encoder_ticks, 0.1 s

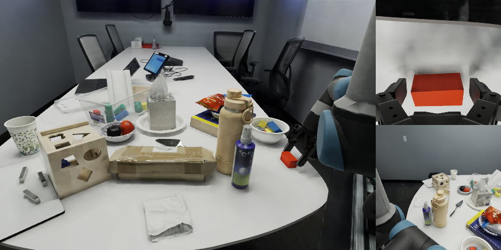R joints -259 -86 153 -144 -70 58, 258 -176 27, 29 28 -91, -66 75 2, 72. Camera 192 551 437, 51 -75 -43, -82 -57 2
-894,1071,3792,413,1251,2705,72

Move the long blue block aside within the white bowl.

-907,966,3766,543,1247,2692,77
